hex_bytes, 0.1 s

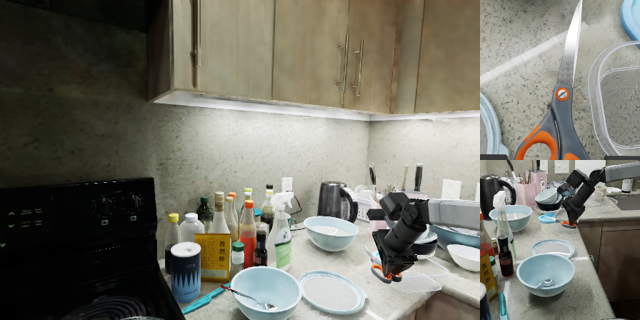R 446 395 644, -1 82 57, 100 -1 2, 17. Camera 475, 0 11 99, 100 -2 0

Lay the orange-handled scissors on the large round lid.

7EF78F7DB8157FB7E9FFF
